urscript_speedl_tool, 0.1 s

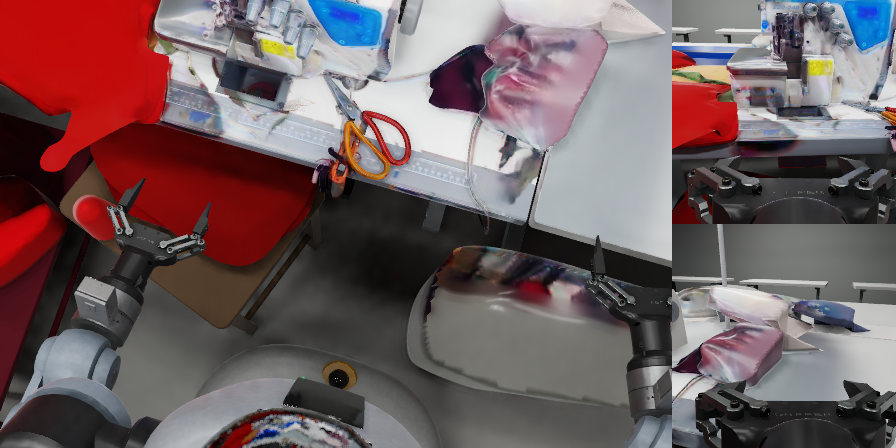R 409 1056 190, 3 26 97, 100 -1 -3, 103. L -233 1131 273, 33 35 88, 94 -1 -35, 103. Camera 1173, 0 98 19, 100 0 0

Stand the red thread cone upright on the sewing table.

speedl(in_tool([0.000, 0.000, 0.000, 0.00, 0.00, 0.00]), a=5) # right
rq_move(0) # right
speedl(in_tool([-0.150, -0.128, -0.111, 0.06, -0.08, -0.06]), a=5) # left
rq_move(0) # left
